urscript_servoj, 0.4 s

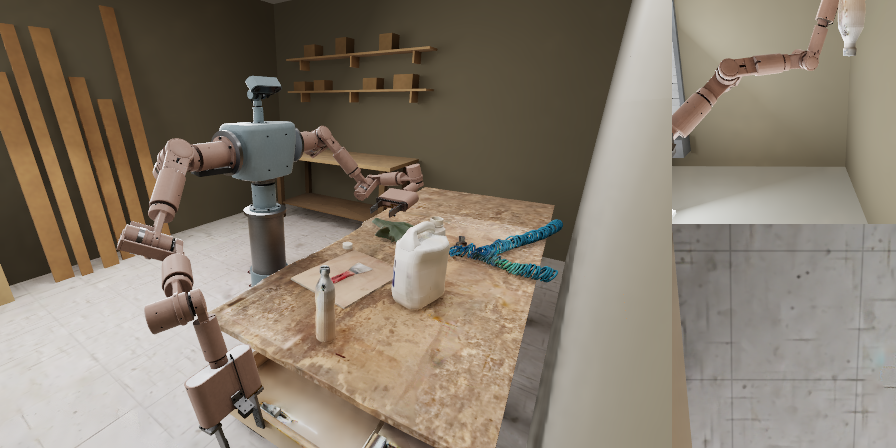R joints -50 50 90 -38 38 72 -31, 591 -675 -36, 30 0 -96, -2 -100 0, 81. L joints -123 -68 109 -77 -108 85 -103, 471 195 230, -8 -98 -17, 100 -8 1, 82. Camera 1063 -1011 662, -53 78 -34, 83 56 0
servoj([-0.8653, 0.8732, 1.5764, -0.6674, 0.6632, 1.2585, -0.5376]) # right
rq_move(2) # right
servoj([-2.1384, -1.1839, 1.9080, -1.3432, -1.8844, 1.4757, -1.8013]) # left
rq_move(1) # left

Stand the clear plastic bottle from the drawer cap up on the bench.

servoj([-0.8915, 0.8880, 1.5692, -0.7239, 0.6581, 1.2685, -0.4929]) # right
rq_move(1) # right
rq_move(0) # left
